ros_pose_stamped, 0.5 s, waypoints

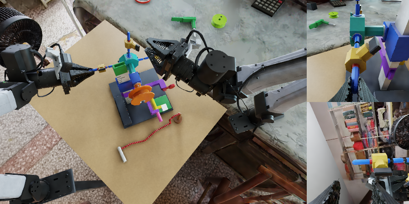R 239 -73 281, 81 58 12, -3 25 -97, 36. L 287 120 175, 3 -96 -28, -100 -3 0, 8. Camera -83 15 709, 36 -10 -93, -32 -95 -2
right_pose: {position: {x: 0.2392, y: -0.0729, z: 0.2806}, orientation: {x: -0.552, y: 0.367, z: -0.266, w: 0.700}}
right_gripper: {position: 0.0357}
left_pose: {position: {x: 0.2870, y: 0.1196, z: 0.1748}, orientation: {x: 0.574, y: -0.559, z: 0.430, w: 0.417}}
left_gripper: {position: 0.0079}

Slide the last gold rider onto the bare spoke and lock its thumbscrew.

right_pose: {position: {x: 0.2411, y: -0.0672, z: 0.2766}, orientation: {x: -0.626, y: 0.328, z: -0.312, w: 0.635}}
right_gripper: {position: 0.0346}
left_pose: {position: {x: 0.2867, y: 0.1199, z: 0.1753}, orientation: {x: 0.574, y: -0.559, z: 0.427, w: 0.419}}
left_gripper: {position: 0.0040}
